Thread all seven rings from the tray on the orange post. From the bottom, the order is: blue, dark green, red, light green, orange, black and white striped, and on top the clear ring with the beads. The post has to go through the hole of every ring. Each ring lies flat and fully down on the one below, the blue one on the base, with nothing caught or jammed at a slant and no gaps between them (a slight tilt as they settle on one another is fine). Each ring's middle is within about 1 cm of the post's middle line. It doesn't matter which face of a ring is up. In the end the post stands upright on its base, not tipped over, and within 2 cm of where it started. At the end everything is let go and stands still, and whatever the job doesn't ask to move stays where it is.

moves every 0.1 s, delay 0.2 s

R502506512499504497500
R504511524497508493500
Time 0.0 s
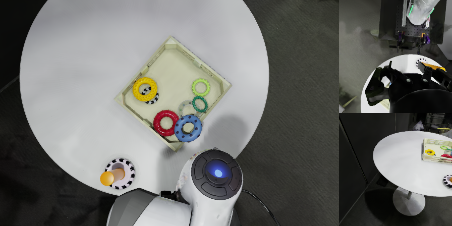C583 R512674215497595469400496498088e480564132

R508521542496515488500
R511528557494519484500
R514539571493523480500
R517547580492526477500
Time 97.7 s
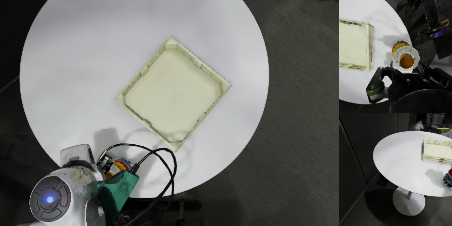C583 R453702229502600500447502415082e472565138

R506515503
R506512503
R506509503
R506506504
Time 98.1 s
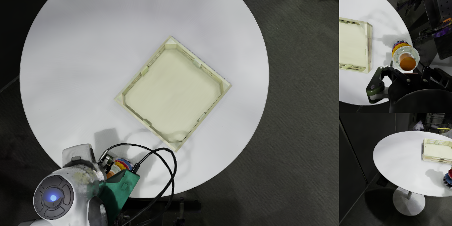C583 R453705229502600500447501415082e471565140

R506505504
R505504504
R503503503
R502501503
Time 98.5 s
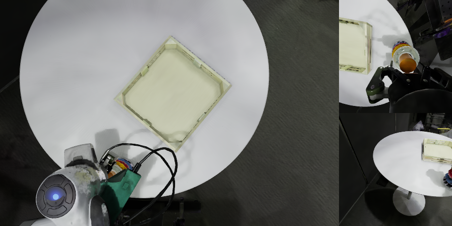C583 R454706229503600500447502415082e471566142

R500500503
R500499503
hold
hold
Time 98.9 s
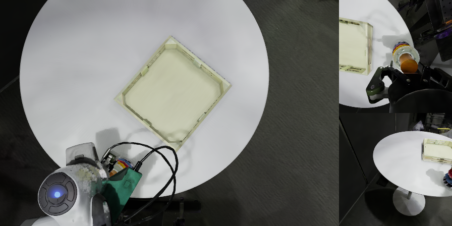C583 R454707230504600500447502415082e471566143

hold
hold
hold
R500499499499500500514
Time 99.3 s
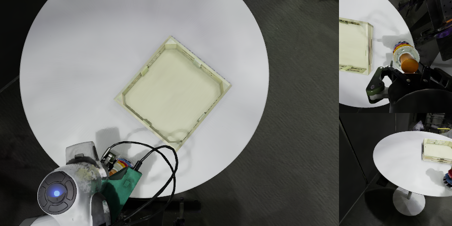C583 R454707230504600500447502415082e471566143

R500499499499500500507
R500499499499500500507
R500499498
R500488497
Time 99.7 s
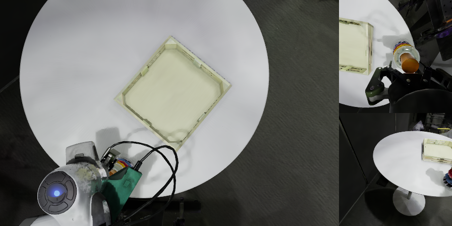C583 R454707231504600500447502415088e471566143

R500477497
R500459498
R499444498
R492435501
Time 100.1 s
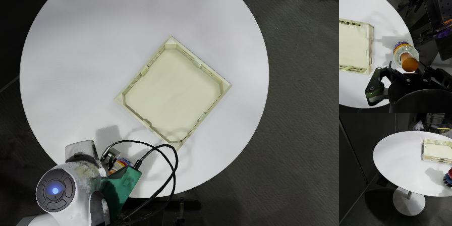C583 R455703231504600498447501415088e472565140

R484432503
R466444512
R449458520
R443473524
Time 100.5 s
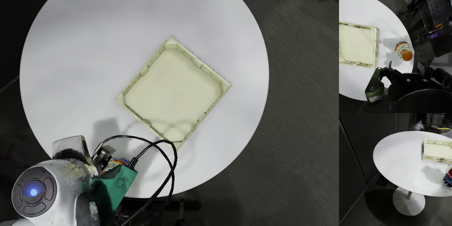C583 R452683235505600500447503415088e472564133

R443484524
R454493521497500502500
R464498517497500502500
R477501511497501502500
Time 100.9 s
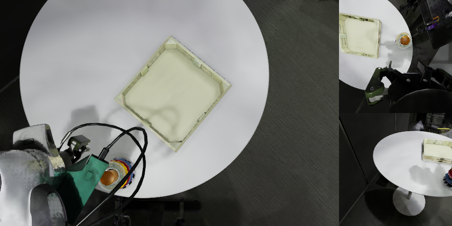C583 R438676241505600501447504415088e471565135

R485502505
R489502500
R490501498
R491500497
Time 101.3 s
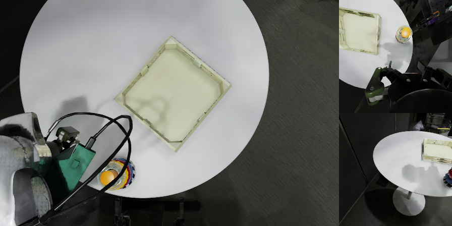C583 R435676244505600500447503415088e470565139

R492500497
R494501498
R496501499
hold
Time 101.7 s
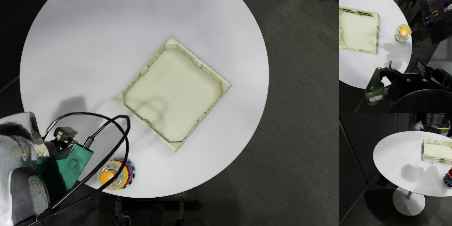C583 R433676243504600499447501415088e469565140

hold
hold
hold
hold
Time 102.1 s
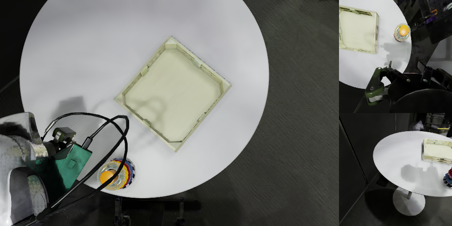C583 R433676243504600499447501415088e469565140

hold
hold
hold
hold
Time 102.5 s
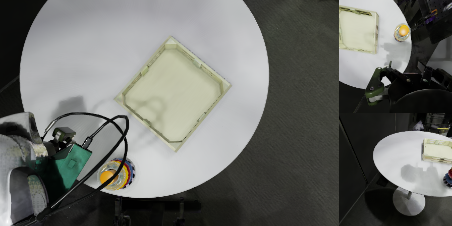C583 R433676243504600499447501415088e469565140

hold
hold
hold
hold
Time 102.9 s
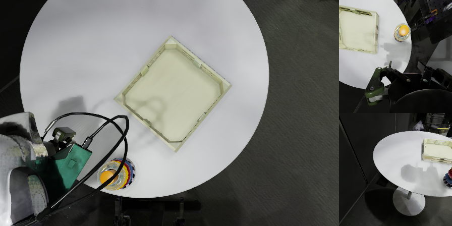C583 R433676243504600499447501415088e469565140

hold
hold
hold
hold
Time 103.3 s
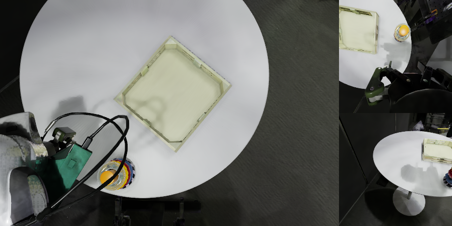C583 R433676243504600499447501415088e469565140

done
